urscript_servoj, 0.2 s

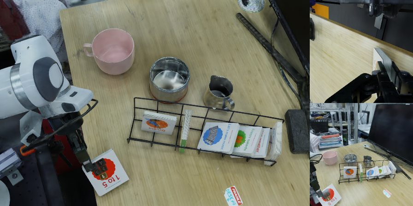R joints 25 -3 -5 -167 -61 133 71, 278 -23 75, 6 -65 -76, -5 76 -65, 14. Camera 329 -344 957, 17 42 -89, 92 -38 0
servoj([0.4426, -0.0590, -0.0901, -2.9125, -1.0659, 2.3207, 1.2319])
rq_move(215)

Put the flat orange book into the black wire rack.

servoj([0.4029, -0.2012, -0.1646, -2.8537, -0.8464, 2.3479, 1.0168])
rq_move(255)
